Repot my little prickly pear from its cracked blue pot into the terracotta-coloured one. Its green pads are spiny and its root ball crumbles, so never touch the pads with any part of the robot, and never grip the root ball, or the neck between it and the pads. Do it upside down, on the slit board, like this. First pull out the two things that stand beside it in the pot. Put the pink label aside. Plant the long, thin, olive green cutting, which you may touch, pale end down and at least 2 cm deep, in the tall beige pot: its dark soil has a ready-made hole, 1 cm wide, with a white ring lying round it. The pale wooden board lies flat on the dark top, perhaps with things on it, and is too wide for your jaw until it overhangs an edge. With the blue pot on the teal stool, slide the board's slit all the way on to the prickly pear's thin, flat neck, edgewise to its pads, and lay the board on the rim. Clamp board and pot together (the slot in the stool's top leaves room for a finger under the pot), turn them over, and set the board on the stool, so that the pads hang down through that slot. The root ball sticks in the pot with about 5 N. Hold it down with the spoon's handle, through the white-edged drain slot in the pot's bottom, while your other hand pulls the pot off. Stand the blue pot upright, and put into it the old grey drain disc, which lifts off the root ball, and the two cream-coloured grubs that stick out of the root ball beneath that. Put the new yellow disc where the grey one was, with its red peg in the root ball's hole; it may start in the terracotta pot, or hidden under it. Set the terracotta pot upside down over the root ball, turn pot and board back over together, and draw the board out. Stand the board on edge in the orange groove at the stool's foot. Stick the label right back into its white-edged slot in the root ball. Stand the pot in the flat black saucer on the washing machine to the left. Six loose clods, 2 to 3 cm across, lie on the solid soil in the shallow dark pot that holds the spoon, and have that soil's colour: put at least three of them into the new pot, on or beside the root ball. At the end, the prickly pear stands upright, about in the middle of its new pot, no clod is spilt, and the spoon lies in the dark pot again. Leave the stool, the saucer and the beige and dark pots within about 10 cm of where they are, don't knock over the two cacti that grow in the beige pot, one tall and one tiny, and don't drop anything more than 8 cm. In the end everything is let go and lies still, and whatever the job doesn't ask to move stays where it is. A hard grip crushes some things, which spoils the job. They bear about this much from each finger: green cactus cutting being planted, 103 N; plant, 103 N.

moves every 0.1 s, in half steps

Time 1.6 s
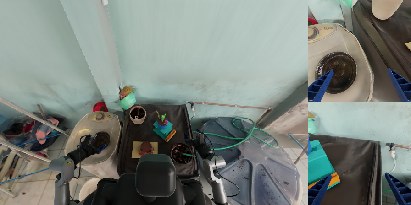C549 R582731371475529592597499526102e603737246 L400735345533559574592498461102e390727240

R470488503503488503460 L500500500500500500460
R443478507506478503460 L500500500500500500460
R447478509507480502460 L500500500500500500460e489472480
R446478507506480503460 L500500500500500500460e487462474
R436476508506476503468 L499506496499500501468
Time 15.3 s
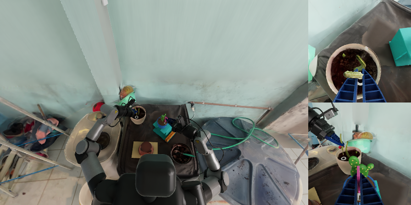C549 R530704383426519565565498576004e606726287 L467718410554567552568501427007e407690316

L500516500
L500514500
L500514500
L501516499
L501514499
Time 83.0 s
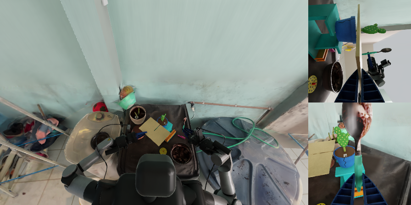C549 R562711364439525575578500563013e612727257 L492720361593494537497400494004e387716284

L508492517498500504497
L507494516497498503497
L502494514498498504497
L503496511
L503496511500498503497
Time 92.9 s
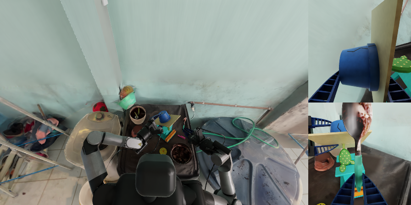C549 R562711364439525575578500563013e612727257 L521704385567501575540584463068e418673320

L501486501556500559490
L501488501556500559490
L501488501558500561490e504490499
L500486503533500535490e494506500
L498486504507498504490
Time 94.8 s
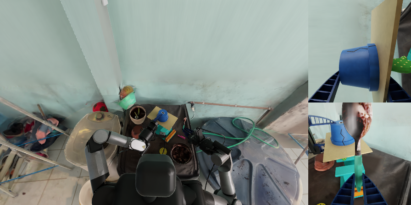C549 R562711364439525575578500563013e612727257 L520703386555499583498600502068e426671323

L511554495503486500490e533572529
L503576500500492500490e511590523
L497580503
L499562501
L499552501
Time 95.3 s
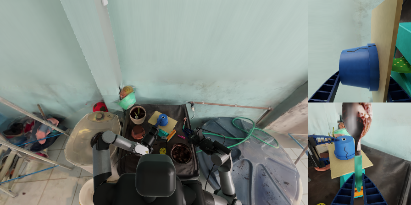C549 R562711364439525575578500563013e612727257 L520719386551498586499600503068e431685327

L501544501e492556500
L503538500e487556498
L500532500
L501522499
L503518497
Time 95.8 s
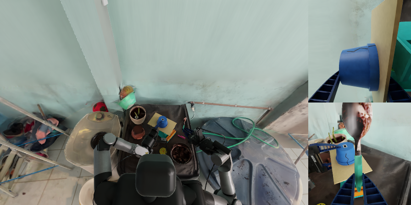C549 R562711364439525575578500563013e612727257 L520726386551498586499600503068e430694327

L501518499e493528496
L503516500e490530495
L501514499
L503510500
L504510499
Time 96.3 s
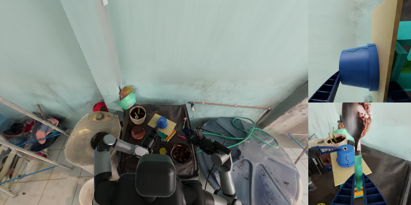C549 R562711364439525575578500563013e612727257 L520729386550498586499600503068e429699326

L504512499
L503510497e497516497
L504506496e494514497
L503502497
hold
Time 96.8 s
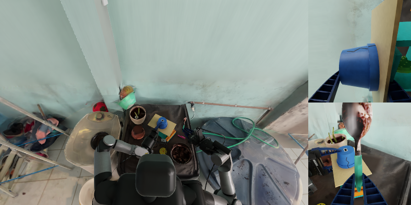C549 R562711364439525575578500563013e612727257 L520730386551498586499600503068e428701326

hold
L504502499
hold
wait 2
L500500500500500500514
L500500500500500500513
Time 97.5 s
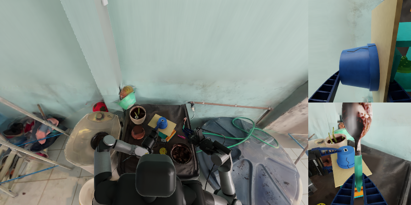C549 R562711364439525575578500563013e612727257 L520729386551498586499600503073e428701326

L500500500500500500511
L499508499
L499506499
L500506500
L500504500
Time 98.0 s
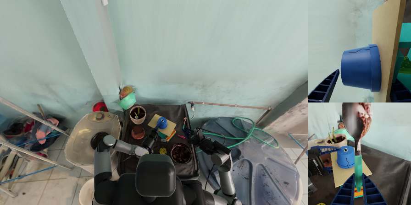C549 R562711364439525575578500563013e612727257 L521729386551498586499600503079e428701326

L484502474
L469502452
L476506460
L480504467
L480500467
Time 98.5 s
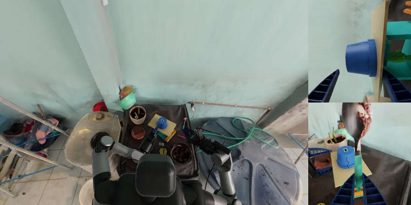C549 R562711364439525575578500563013e612727257 L515729378551498586499600503079e424702324

L482504470e473520487
L485504476e476524487
L486502480
L493500487
L497500494523500539523
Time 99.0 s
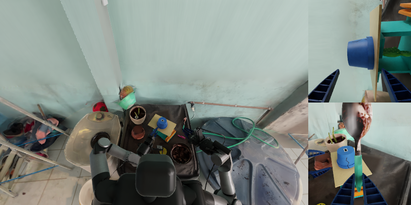C549 R562711364439525575578500563013e612727257 L512730373551498586492599507084e420704322

L499500499545498576523
L501496499551498586512e514478509
L506498497551498586500e508486506
L501500499550498585500
L501498499550498585500
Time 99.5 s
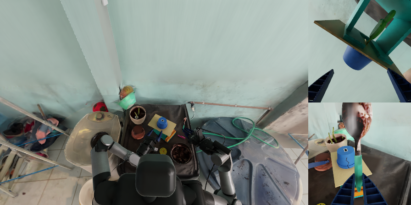C549 R562711364439525575578500563013e612727257 L511730373550498587426551544101e424698325

L504492502540498556500e506496503
L507490502528500526500e493526496
L501496504521498516500
L501496504522498518500
L504492502522500518500e500518497
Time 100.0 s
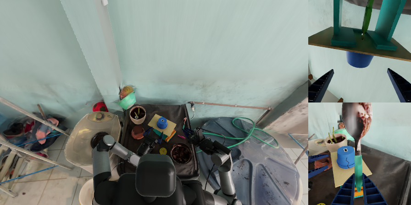C549 R562711364439525575578500563013e612727257 L513727373550489586416517551101e426699325

L503490503525500518500e496520496
L501494504524498516500
L501496504522498518500
L503498500512500510500
hold
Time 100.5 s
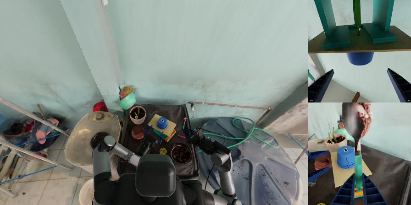C549 R562711364439525575578500563013e612727257 L513726374551482584414497552101e426701325

hold
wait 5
L514502520
L526506539
L529504545
L526502542499500499500
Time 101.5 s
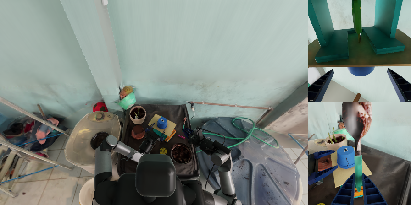C549 R562711364439525575578500563013e612727257 L518727381552481584415497552101e430702326

L515498524e504512499
L515498522e503512497
L513504526
L513502526
L510502513
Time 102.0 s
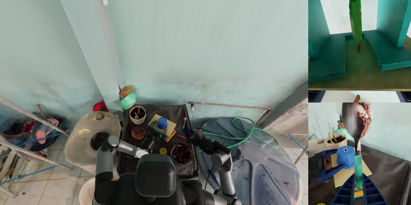C549 R562711364439525575578500563013e612727257 L521727387551481584415497552101e432703326

L507500510
L508502512
L508500514
L507500510
L505500509
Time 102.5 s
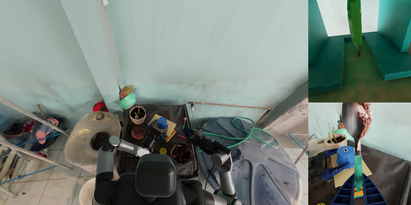C549 R562711364439525575578500563013e612727257 L523727389551481584415497552101e434703327

L505500509
L507500510
L507500510
L504500504499500499460
L501500501499500499460
